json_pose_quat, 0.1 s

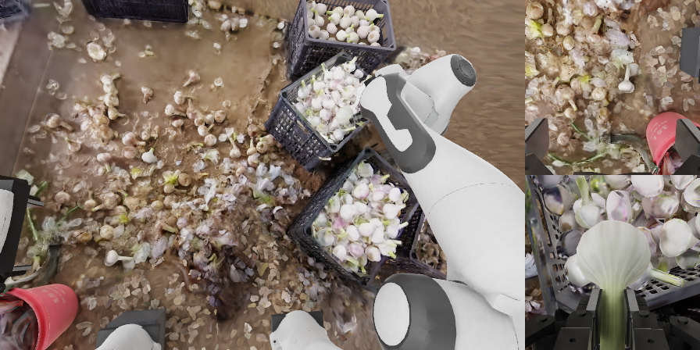R 658 -436 386, 17 12 -98, 39 -92 -4, 15. L 325 266 630, -3 2 -100, -100 1 3, 85. Camera 307 -27 1067, 24 -14 -96, -4 -99 14
{"right": {"position": [0.658, -0.436, 0.386], "rotation": [0.041, -0.975, -0.194, -0.097], "gripper": 0.015}, "left": {"position": [0.325, 0.266, 0.630], "rotation": [0.005, 0.705, -0.709, -0.017], "gripper": 0.085}}

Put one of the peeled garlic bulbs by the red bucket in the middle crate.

{"right": {"position": [0.685, -0.456, 0.380], "rotation": [0.044, -0.969, -0.219, -0.109], "gripper": 0.000}, "left": {"position": [0.325, 0.266, 0.629]}}
